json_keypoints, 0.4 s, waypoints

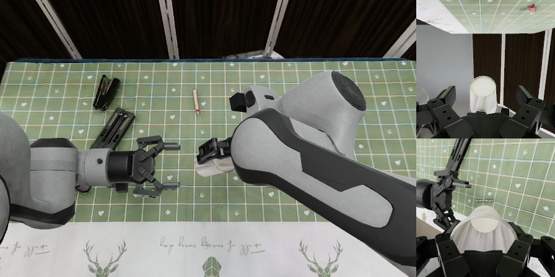R 377 -39 230, -5 54 -84, 20 -82 -54, 67. L 375 52 173, 7 -100 -2, 100 7 1, 85. Camera 163 -37 871, 38 3 -93, 5 -100 -1
{"right": {"points": [382.8, -104.2, 330.3, 367.9, -3.4, 253.5, 385.2, -74.3, 206.3]}, "left": {"points": [365.6, 171.4, 176.3, 426.9, 55.6, 173.6, 322.2, 47.9, 173.0]}}

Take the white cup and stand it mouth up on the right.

{"right": {"points": [399.3, -197.2, 295.4, 358.8, -129.0, 195.4, 411.9, -192.5, 168.5]}, "left": {"points": [431.6, 226.2, 205.5, 452.1, 97.7, 191.1, 355.8, 128.3, 162.7]}}
